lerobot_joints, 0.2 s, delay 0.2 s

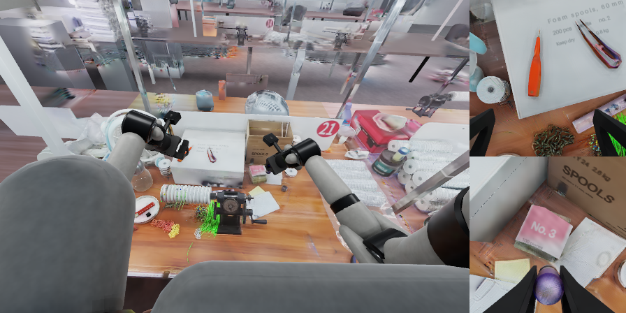R joints -9 17 -20 -103 -4 64 -28, 582 -97 121, 45 31 -84, 58 -81 1, 20. L joints -6 31 2 -119 9 77 -29, 571 261 206, 52 -19 -83, -33 -94 1, 89. Torso joints 701. Base. Camera 69 61 689, 70 -2 -71, 1 -100 4
{"right_j1.pos": -9.0, "right_j2.pos": 17.0, "right_j3.pos": -19.8, "right_j4.pos": -103.1, "right_j5.pos": -4.4, "right_j6.pos": 63.7, "right_j7.pos": -27.9, "right_grip.pos": 22, "left_j1.pos": -6.2, "left_j2.pos": 30.9, "left_j3.pos": 1.9, "left_j4.pos": -118.6, "left_j5.pos": 9.1, "left_j6.pos": 77.3, "left_j7.pos": -28.6, "left_grip.pos": 99, "t1.pos": 700.6, "forward.pos": 0.0, "left.pos": 0.0, "turn_left.pos": 0.0}

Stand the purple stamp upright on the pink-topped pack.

{"right_j1.pos": -14.4, "right_j2.pos": 14.6, "right_j3.pos": -21.9, "right_j4.pos": -95.9, "right_j5.pos": -5.5, "right_j6.pos": 60.4, "right_j7.pos": -30.8, "right_grip.pos": 9, "left_j1.pos": -6.2, "left_j2.pos": 30.9, "left_j3.pos": 1.9, "left_j4.pos": -118.6, "left_j5.pos": 9.1, "left_j6.pos": 77.3, "left_j7.pos": -28.6, "left_grip.pos": 100, "t1.pos": 700.6, "forward.pos": 0.0, "left.pos": 0.0, "turn_left.pos": 0.0}
